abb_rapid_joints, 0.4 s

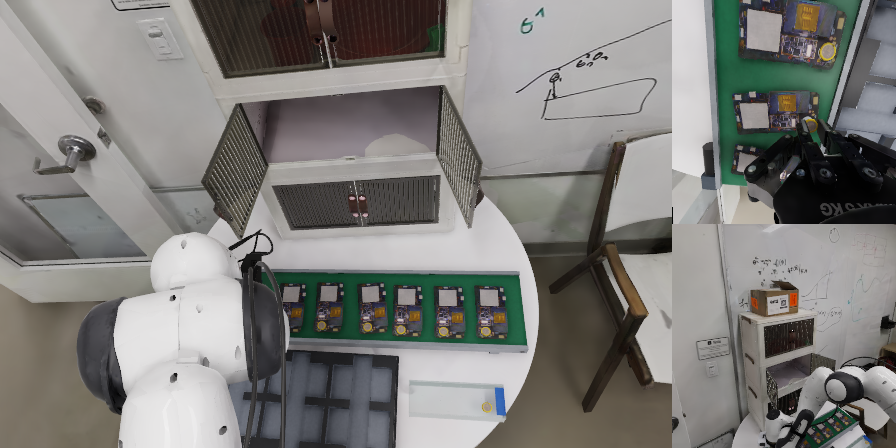R joints 10 62 15 -98 -33 155 -54, 539 272 78, 0 -1 -100, -98 -22 0, 20. Camera 166 -185 1166, 50 20 -84, 14 -98 -15
MoveAbsJ [10.1,61.9,14.7,-98.4,-33.3,154.8,-54.1], vmax, fine, tool0;
g_MoveTo 19.6;

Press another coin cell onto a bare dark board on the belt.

MoveAbsJ [10.7,64.6,14.0,-96.4,-33.9,156.1,-53.8], vmax, fine, tool0;
g_MoveTo 0.0;
